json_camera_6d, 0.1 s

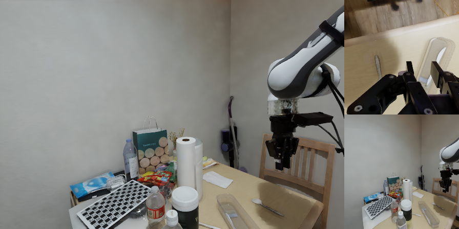R 370 170 558, 3 100 4, -91 5 -40, 32. Camera 539, -4 -99 -15
{"arm": {"position": [0.370, 0.170, 0.558], "rotation": [0.406, 0.024, -0.913, -0.913, 0.048, -0.405], "gripper": 0.032}}

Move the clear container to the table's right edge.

{"arm": {"position": [0.350, 0.206, 0.573], "rotation": [0.332, 0.064, -0.941, -0.943, 0.024, -0.331], "gripper": 0.033}}
